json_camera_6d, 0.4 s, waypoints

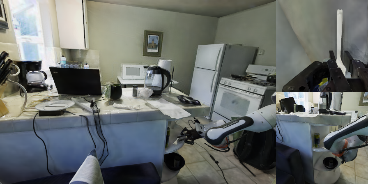R 325 364 1040, -72 46 52, 44 88 -17, 23. Camera 337, 5 -96 -28
{"arm": {"position": [0.325, 0.364, 1.040], "rotation": [0.537, -0.107, 0.837, 0.438, 0.883, -0.169], "gripper": 0.023}}

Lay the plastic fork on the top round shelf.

{"arm": {"position": [0.384, 0.344, 1.022], "rotation": [0.607, -0.076, 0.791, 0.359, 0.914, -0.187], "gripper": 0.022}}
